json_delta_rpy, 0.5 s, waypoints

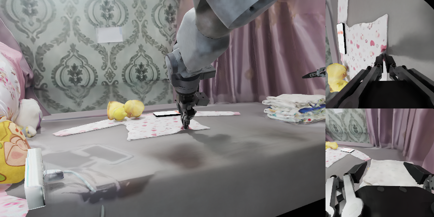R 414 -224 182, 95 13 -30, 14 -99 1, 98. L 498 320 23, 48 -27 -83, -86 2 -50, 9. Camera -248 770 263, 88 -43 -20, -44 -90 -1

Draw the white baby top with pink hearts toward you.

{"left": {"position": {"x": -73.7, "y": -1.2, "z": -0.4}, "rotation": {"roll": 0.0, "pitch": 0.3, "yaw": -0.2}, "grip": 0.00}}
